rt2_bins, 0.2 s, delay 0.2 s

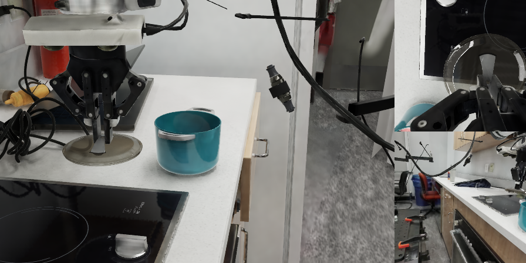R 649 -149 111, 1 0 -100, 99 12 1, 12. Camera 410 476 374, 15 -92 -37, -99 -16 0

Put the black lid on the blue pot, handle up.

0 113 99 129 128 127 128 255
